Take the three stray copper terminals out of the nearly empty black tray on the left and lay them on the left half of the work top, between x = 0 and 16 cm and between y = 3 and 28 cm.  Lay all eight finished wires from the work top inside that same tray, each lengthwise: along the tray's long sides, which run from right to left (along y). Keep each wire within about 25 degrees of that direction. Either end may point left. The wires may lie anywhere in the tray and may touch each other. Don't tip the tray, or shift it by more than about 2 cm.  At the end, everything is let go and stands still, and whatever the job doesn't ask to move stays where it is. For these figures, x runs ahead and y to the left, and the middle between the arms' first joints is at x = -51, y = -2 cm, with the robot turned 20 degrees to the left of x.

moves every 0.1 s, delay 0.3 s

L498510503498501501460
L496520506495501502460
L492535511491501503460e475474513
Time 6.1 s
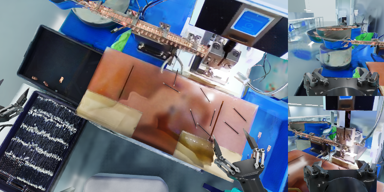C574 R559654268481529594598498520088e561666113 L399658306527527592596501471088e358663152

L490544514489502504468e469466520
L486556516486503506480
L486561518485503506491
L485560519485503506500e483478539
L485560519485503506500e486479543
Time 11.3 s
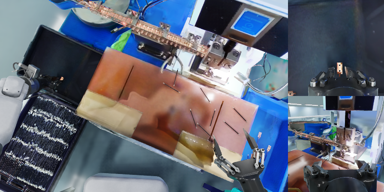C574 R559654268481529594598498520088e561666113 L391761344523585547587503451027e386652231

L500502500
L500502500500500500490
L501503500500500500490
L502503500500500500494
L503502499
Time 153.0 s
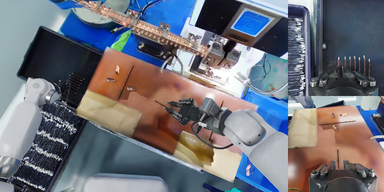C574 R518693295441573536551499586018e599586203 L402762332497594533539471587012e390666220

R502501499
R504503497
R503507497
R501510497
R501509498499500500482
R501507499499500500482
R501505499499500500490
R501504498
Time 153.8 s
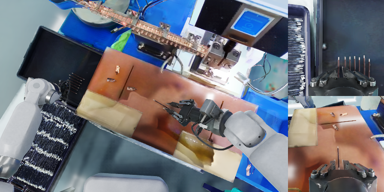C574 R518694294441572536551499586011e599587203 L402762332497594533539471587012e390666220

R501504498
R501504498
R501504498
R501504498
R501504498
R501504498
R500499500
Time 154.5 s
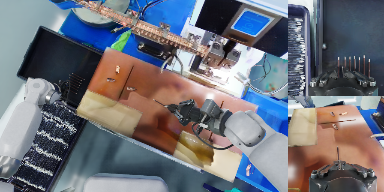C574 R518694295440572536551499586003e599587203 L402762332497594533539471587012e390666220

R500493501
R500493501499500499516
R499492501500500500516
R499495500500500500513
R499497500
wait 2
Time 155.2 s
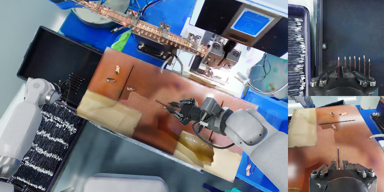C574 R518692295441573535551500586017e599586203 L402762332497594533539471587012e390666220

hold
R500498501
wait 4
R501502500
R503504499
R503508499
R503512499
R502511499500500500483
R501507499500499500483
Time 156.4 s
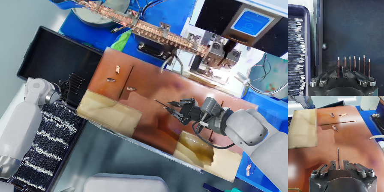C574 R518693295441572536551500586018e599586203 L402762332497594533539471587012e390666220

R501506498500499499490
R500505498
R500505498
R500505497
R501505497
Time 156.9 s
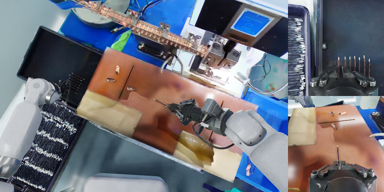C574 R519694295441572537551499586003e599587203 L402762332497594533539471587012e389666219

R501505497
R501504497
R501504497
R500499496 L499490498
R499494496 L498479496
R495484496501503502498 L498461497502501499500
R491476497503505503498 L499450496502502499500
R481474497504507505498 L501438499508506499510
R473473499504507506498 L504432501513510498510
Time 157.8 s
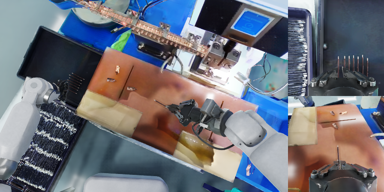C574 R519693294441572537552499585003e599587202 L401757330497595532540471587012e387666218

R468479498504507506498 L505432499513512498507
R466483500505508505498 L507432501513512498500e478496479
R464488499504508505498 L508430504513511497500e482495483
R462491498504507506498 L508431504513511497500
R462493501504507506498 L507431504514511498500
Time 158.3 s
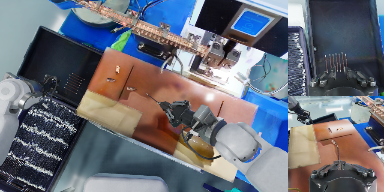C574 R509682296443565551564497577003e602587198 L403726330506589546550457576021e373664208

R463496501503507506498 L509432503513511498500
R463495502504507505498 L516434500513511498500
R464495504504507505498 L522434499514512498500
R464493506504507506498 L535442492514512498500
R466493510504508506498 L543452487513511498500
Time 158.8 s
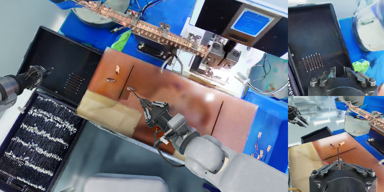C574 R491677299447554566577497564003e596590208 L409689332523574563560439551021e364660202

R467492512504508505498 L555467481512512498500e492498488
R469491514504508505498 L559476478512512498500e493500486
R474491517503505504498e479512521 L562490475512512499500
R477492518e483508515 L565496475512512498500
R485492519 L564503481506507498500
